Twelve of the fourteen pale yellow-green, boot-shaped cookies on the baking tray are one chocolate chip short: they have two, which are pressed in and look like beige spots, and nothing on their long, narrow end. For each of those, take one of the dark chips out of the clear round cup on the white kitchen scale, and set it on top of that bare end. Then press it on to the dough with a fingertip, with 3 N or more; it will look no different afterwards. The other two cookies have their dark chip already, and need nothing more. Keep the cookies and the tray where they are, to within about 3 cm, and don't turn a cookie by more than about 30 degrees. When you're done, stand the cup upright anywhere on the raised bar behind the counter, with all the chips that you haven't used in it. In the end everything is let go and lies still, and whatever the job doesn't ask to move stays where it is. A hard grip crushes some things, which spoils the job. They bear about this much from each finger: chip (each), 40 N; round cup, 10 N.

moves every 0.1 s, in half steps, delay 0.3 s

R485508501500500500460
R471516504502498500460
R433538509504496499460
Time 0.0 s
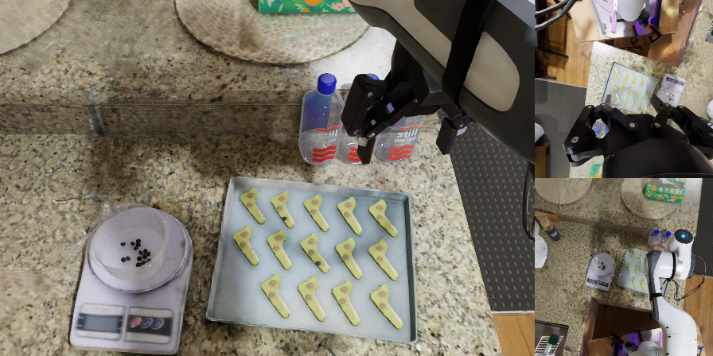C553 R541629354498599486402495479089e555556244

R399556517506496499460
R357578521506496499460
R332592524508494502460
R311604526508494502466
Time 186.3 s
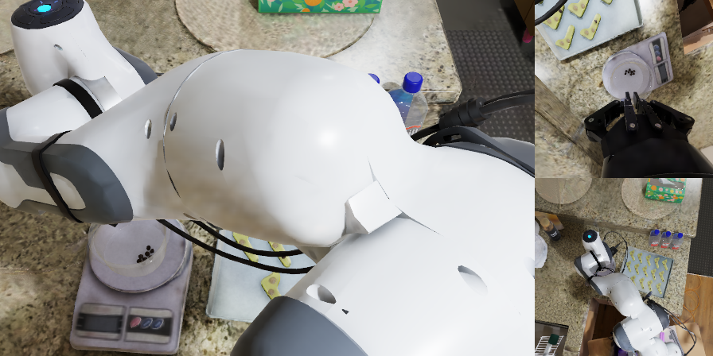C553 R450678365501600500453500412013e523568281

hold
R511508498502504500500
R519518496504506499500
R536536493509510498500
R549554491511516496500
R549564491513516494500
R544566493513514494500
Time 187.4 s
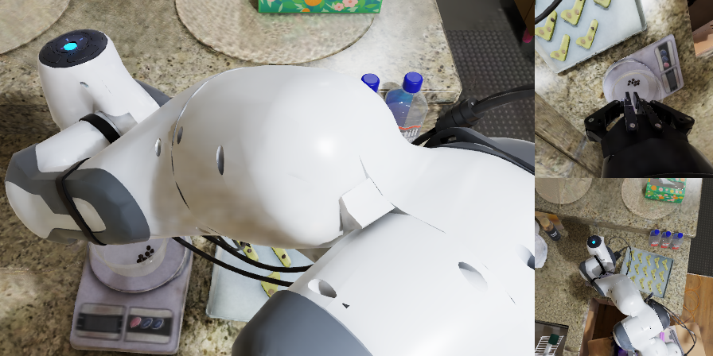C553 R456690364502600502448502415013e523569282

R509506504509504498500
R507502504509504498500
R509502504509504498500
R510502502509504498500
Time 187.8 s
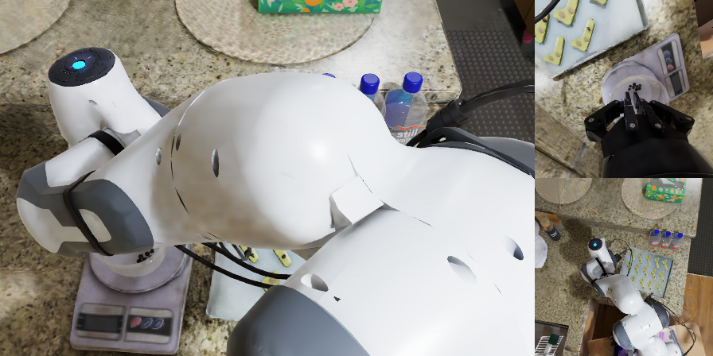C553 R457693364502600502447503415013e523569283

R508502500507502497500
R505500495
R501496494
R501492494
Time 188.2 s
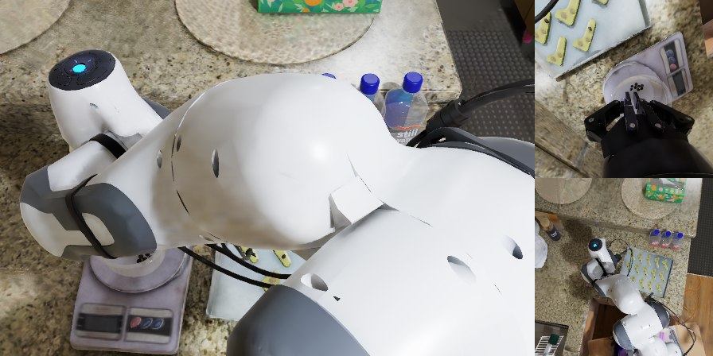C553 R457694365503600505446506416013e523569283

R503492496
R502494498
hold
hold
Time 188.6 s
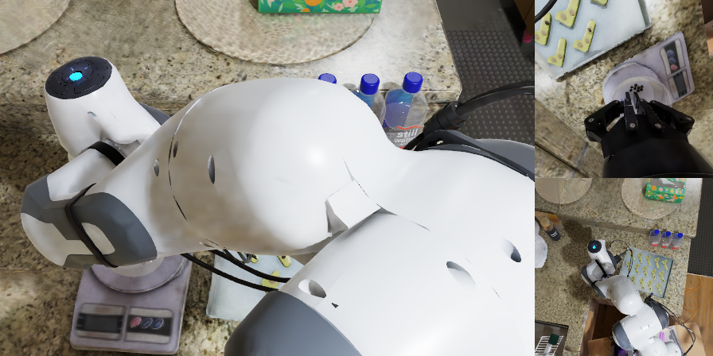C553 R457693364503600506446507416013e522569282

hold
hold
R502508500
R504514501
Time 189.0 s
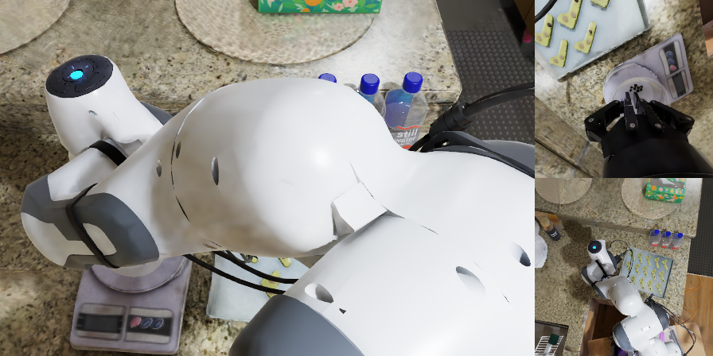C553 R458693364503600506446507416013e523568281

R502514500
R500512502
R497508504
R497506505
R497506505
R497506505
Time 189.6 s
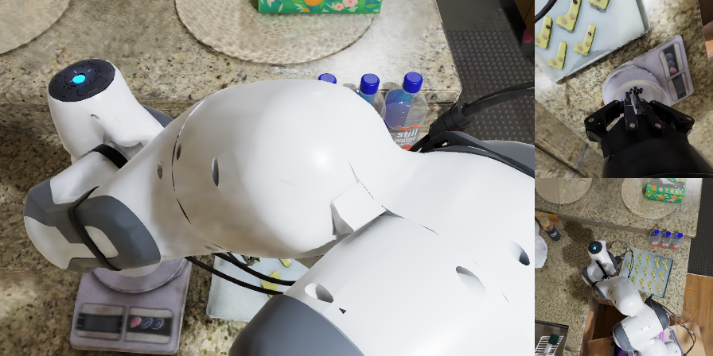C553 R458694363504600505446506416013e523568281

R497506504
R499506504
R499504504
R499502504
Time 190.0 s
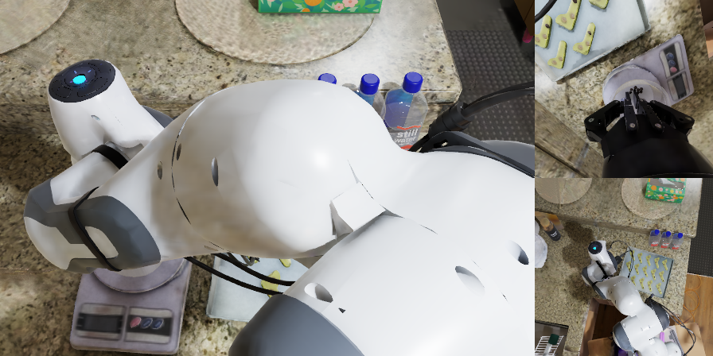C553 R458694363504600506446507416013e523568282

hold
R499498504
R499498504
R499498504
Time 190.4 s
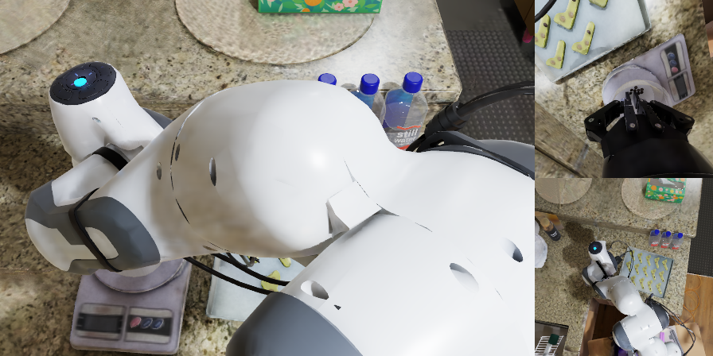C553 R458695364504600506446507416013e523569282

R497498504
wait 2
R502502498
R505506497
R505506497
R505504497
R505504497
R503502496
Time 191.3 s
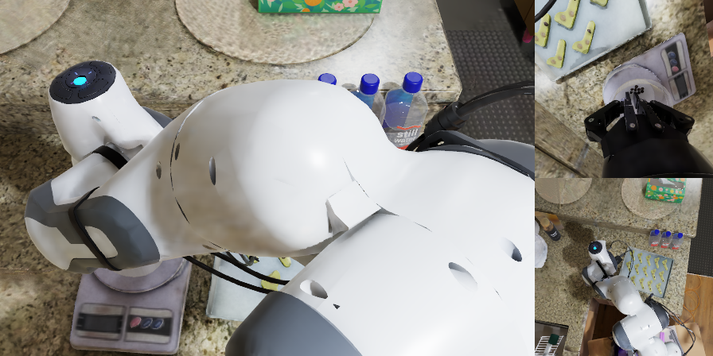C553 R458695364504600506446507416013e522569282

R503502496
R503502496
R503502496
R503502496
R503502496
R503502496
R503502496
R503502496
R503502496
R503502496498500500487
R503502496498500500487
R503502496498500500490
R503502496500500500495
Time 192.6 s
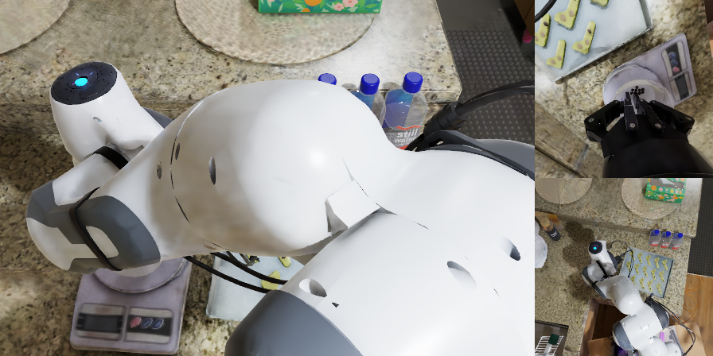C553 R458695364504600506446507416010e522569282

R503502496500500500495
R503502496500500500495
R503502496
R503502496
hold
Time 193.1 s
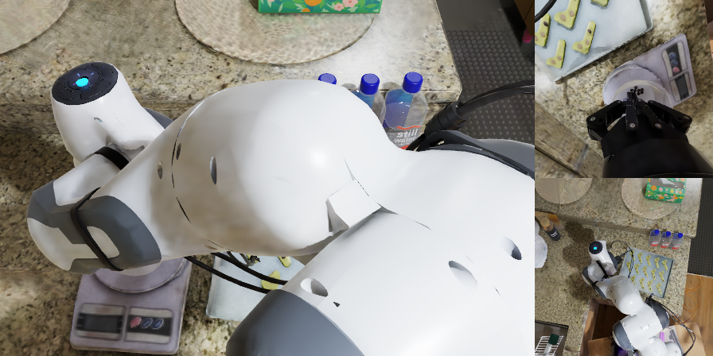C553 R458695364503600506446507416005e523569282

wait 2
R498482498
R496462497
R493428496
R489392496
R496382501500502500495
R505386505500504502495
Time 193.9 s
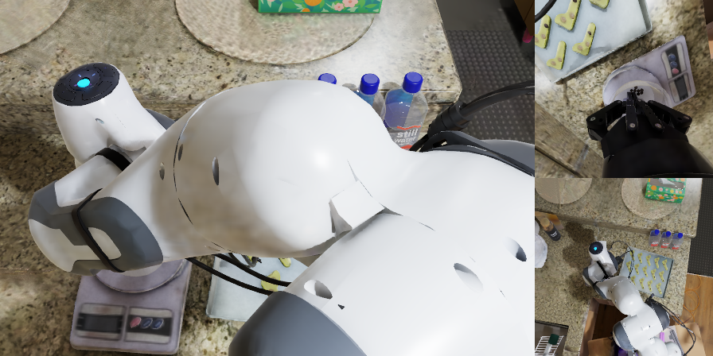C553 R459694363504600505446506416005e524568281

R544416515500510502495
R577446523497514504495
R625468529497520504495
R659478532495524505495
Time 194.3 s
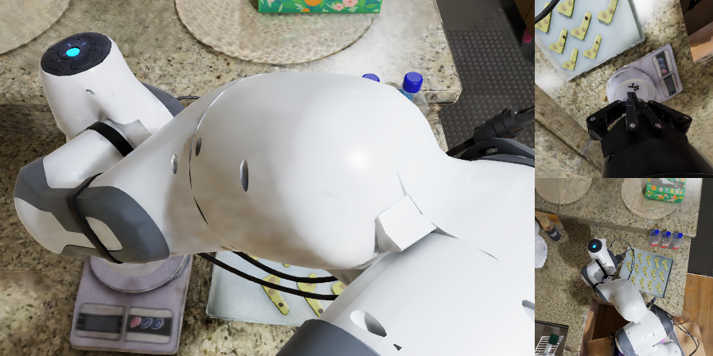C553 R462681363505600506445507417005e528564276

R687476533496528507495
R699474534498530510495
R707470535500532510495
R707470537502534511495
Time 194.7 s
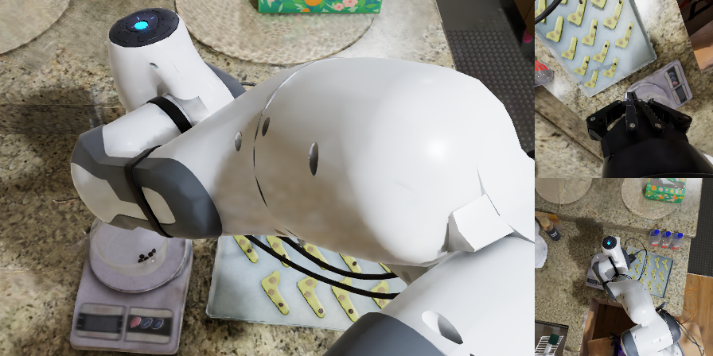C553 R485681368506600502437506423005e535562274

R698478539502532511495
R688484541502530511495
R663510541502528509495
R644532543504524509496
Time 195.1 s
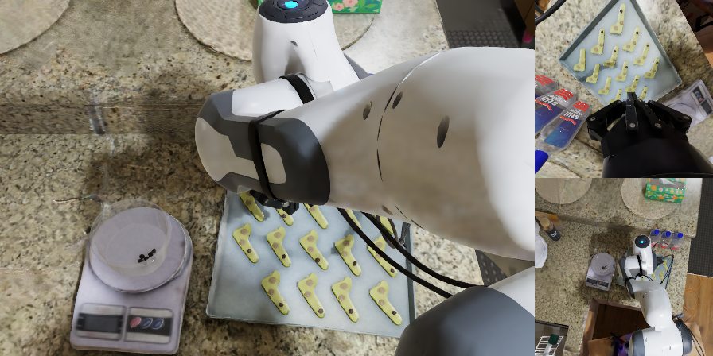C553 R521680373505600499424503435005e543559271

R604558541505518507496
R574576539503514505496
R535576538504510503496
R507568536504506503496
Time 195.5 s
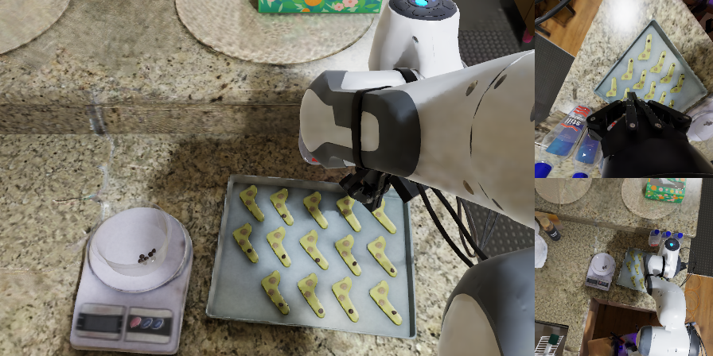C553 R548685375502600499416501445005e548560274

R493542535
R491518533
R489502533505500503496
R489496535505500503496
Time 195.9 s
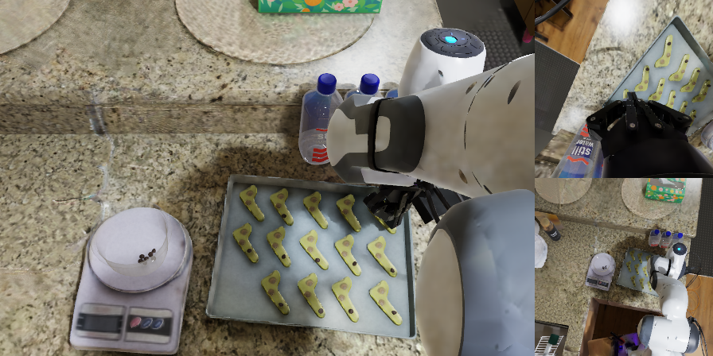C553 R554698376502600497414500448005e547563281

R489494533505500503496
R489496533505502503496
R489494533505502503496
R489492533505502503496
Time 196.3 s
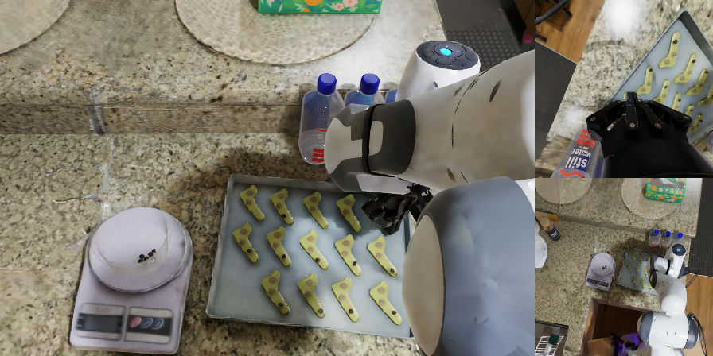C553 R554700376502600497415500448005e547564283

R489488533505502503496
R489486533505502503496
R489486533505502503496
R490488529
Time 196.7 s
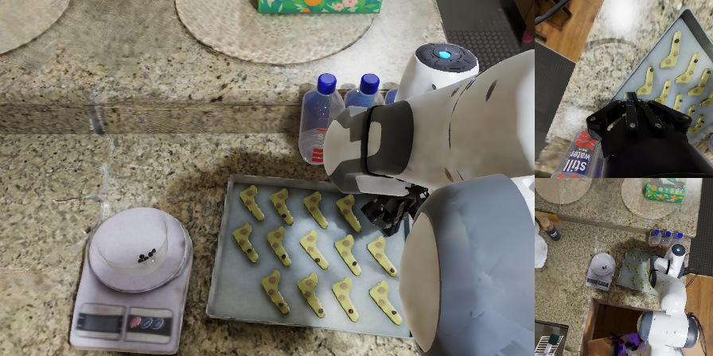C553 R554701376502600497414500448004e546564284

R493490523
R497496516
R498500508
hold
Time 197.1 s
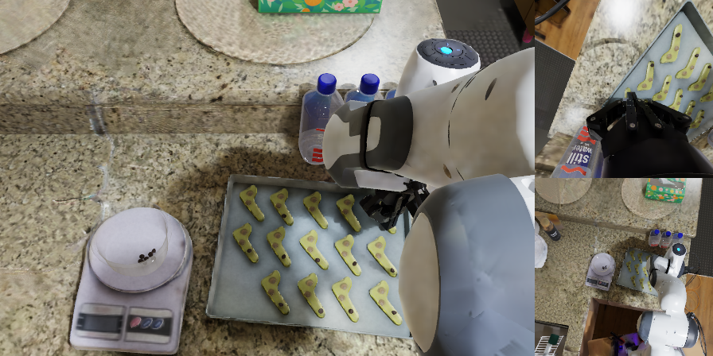C553 R553699379500600500414500449004e546564284

R498502498
R499500496
R499498496
R499498496
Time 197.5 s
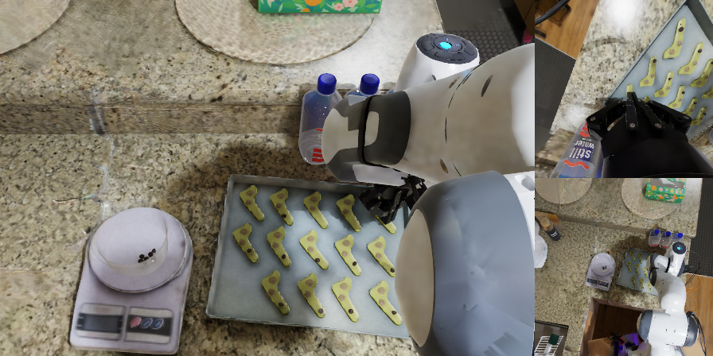C553 R553700381500600500414500449004e546565285

R501498496
R501498496
R501498496
R500496498
R500496498
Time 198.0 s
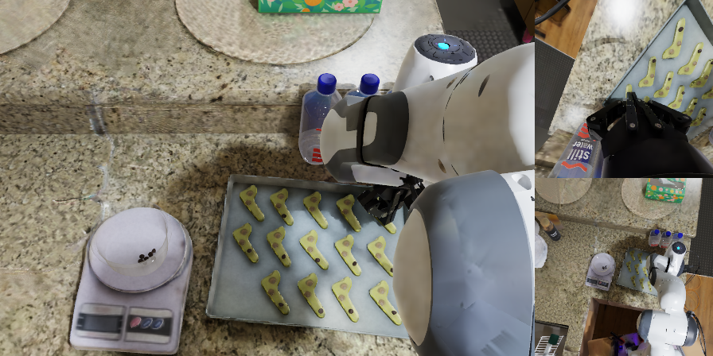C553 R552700380500600500414500449004e546565285

R504504501
R505510503
R504510503
R504510503
R503508505
R503508505
R503508505
R503506505
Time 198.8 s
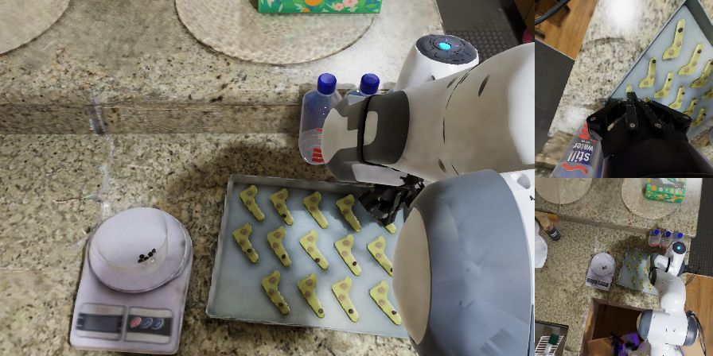C553 R553700380500600499414500449004e546565285

R503504505
R501502504
R501502504
hold
R502500502502500500517
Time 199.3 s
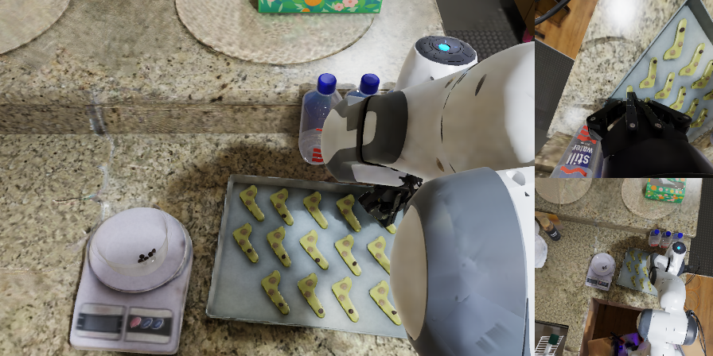C553 R553701380500600499414500449004e546565286

R500498500502500500517
R500496500500500500516
R500494498500500500507
R500490498
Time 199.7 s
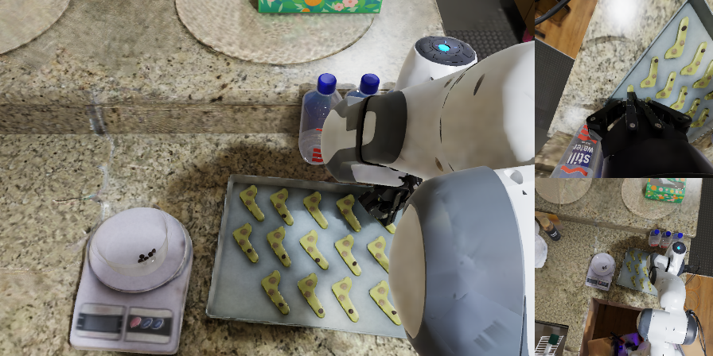C553 R553701381500600500414500449018e546565286

R500486498
R501488496
R501488496
R501490494
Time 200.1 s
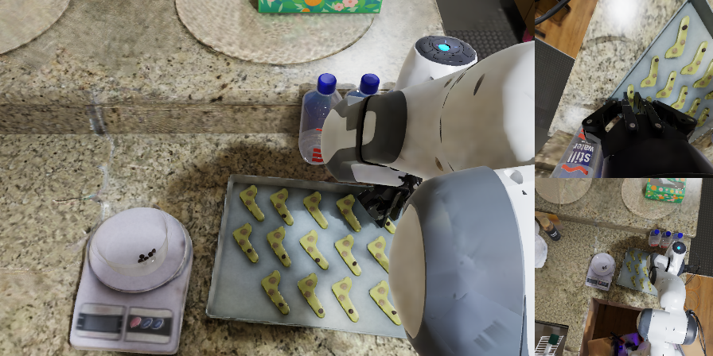C553 R553701381500600500414500449021e546565286

R502490492
R502490492
R500490492
R500490492
R500492492
R500494490
R502496492
R502500492
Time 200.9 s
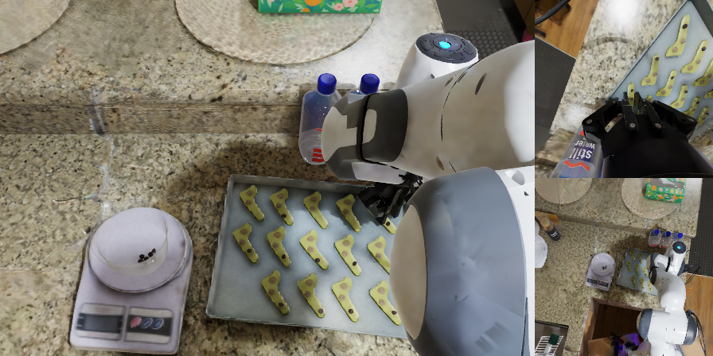C553 R553699382500600500414500449021e546565286

R503502495
R503502495
R501502496
hold
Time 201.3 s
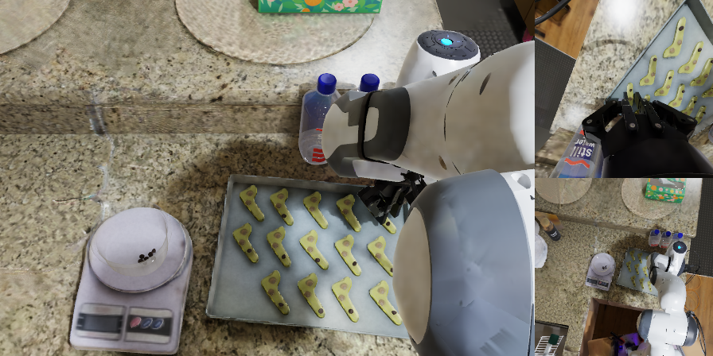C553 R553699381500600500414500449021e546565285

hold
hold
hold
hold
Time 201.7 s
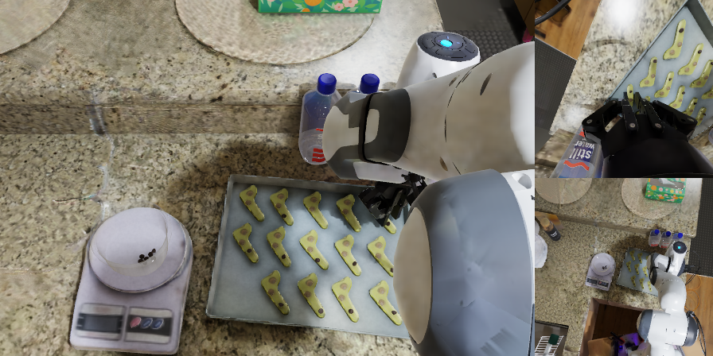C553 R553699381500600500414500448021e546565285

R502500498500500500479
R505502495500500500479
R508502489500500500482
R511500486502500500491
R510504490
R507506497
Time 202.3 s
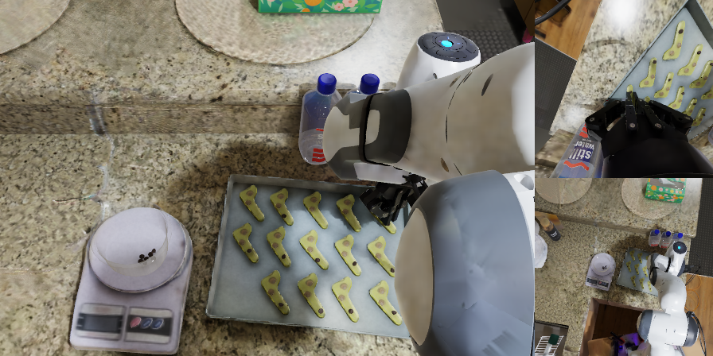C553 R553699380500600499414500448000e546565285

R505510503
R504514509
R502516509
R502520509
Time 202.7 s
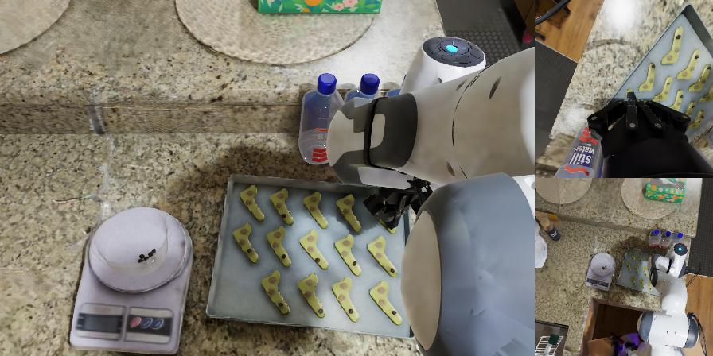C553 R554700378500600499414499449000e547564284

R501524506
R501528506
R500526508
R500524508
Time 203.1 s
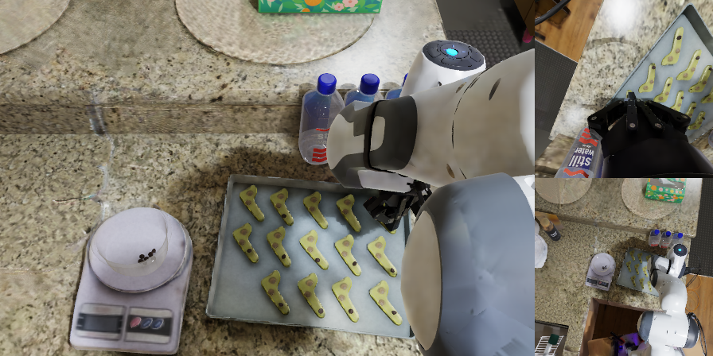C553 R554700377500600499414500449000e547564284

R500524508
R500524508
R500524508
R500524508
R501524506
R501524506
R501524506
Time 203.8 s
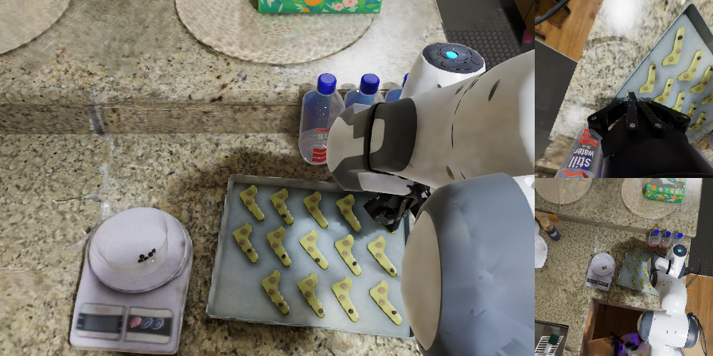C553 R554701378500600500414500449000e547564283

R501524506
R501524506
R501524506
R501524506
R501504506
R501486506
R501446506
R501408506
R487378502500496500500
R476362499
R440388492498490500500
R409420488498484500500
